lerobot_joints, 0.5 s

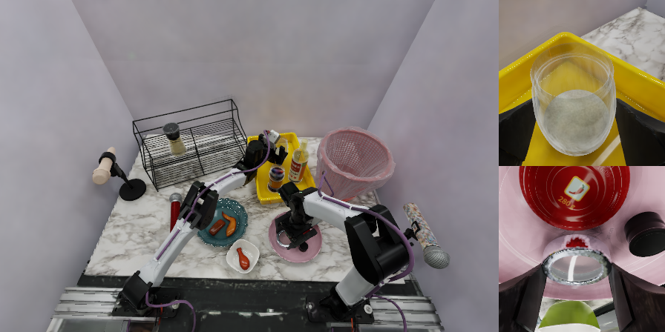R joints 27 95 55 -50 0 85, 219 -152 24, -1 -1 -100, -85 -52 1, 68. L joints -34 164 139 22 7 -1, 618 -143 88, 75 -66 -6, -66 -75 3, 82. Camera -104 -24 846, 63 1 -78, 2 -100 0
{"right_j1.pos": 26.7, "right_j2.pos": 95.3, "right_j3.pos": 54.7, "right_j4.pos": -49.5, "right_j5.pos": 0.3, "right_j6.pos": 85.2, "right_grip.pos": 78, "left_j1.pos": -34.1, "left_j2.pos": 164.2, "left_j3.pos": 138.7, "left_j4.pos": 22.0, "left_j5.pos": 7.1, "left_j6.pos": -1.0, "left_grip.pos": 93}

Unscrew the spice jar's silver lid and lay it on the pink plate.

{"right_j1.pos": 26.7, "right_j2.pos": 95.3, "right_j3.pos": 54.7, "right_j4.pos": -49.7, "right_j5.pos": 0.3, "right_j6.pos": 85.2, "right_grip.pos": 31, "left_j1.pos": -33.7, "left_j2.pos": 167.4, "left_j3.pos": 139.3, "left_j4.pos": 25.7, "left_j5.pos": 8.7, "left_j6.pos": 0.3, "left_grip.pos": 48}
